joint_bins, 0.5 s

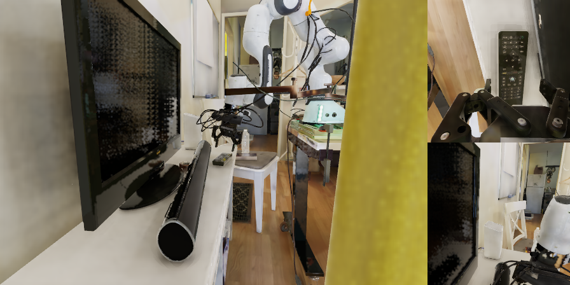R joints 33 42 -14 -136 -23 185 150, 460 166 66, 17 -4 -99, 96 -23 17, 80. Camera 403 1216 319, 10 -97 -21, -99 -10 0

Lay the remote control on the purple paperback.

126 145 129 140 128 133 130 232
